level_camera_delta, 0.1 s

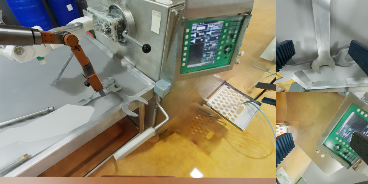R 503 388 356, -37 48 79, -65 -74 15, 88. L -210 512 509, 15 98 9, -47 0 88, 88. Base. Camera 567, 0 73 69, 100 0 0

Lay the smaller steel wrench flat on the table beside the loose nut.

R500500500500500500500 L500500500500500500494 B500500500
